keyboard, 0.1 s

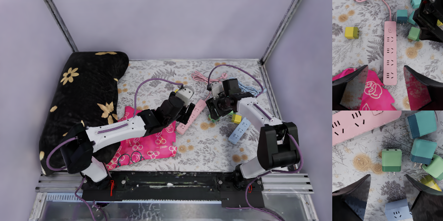R 234 872 499, -27 87 41, 85 1 53, 58. L 63 766 462, 53 46 71, 80 1 -61, 62. Camera 952, -2 86 51, 100 2 0

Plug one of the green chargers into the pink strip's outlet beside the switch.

R> d2 f9 w1
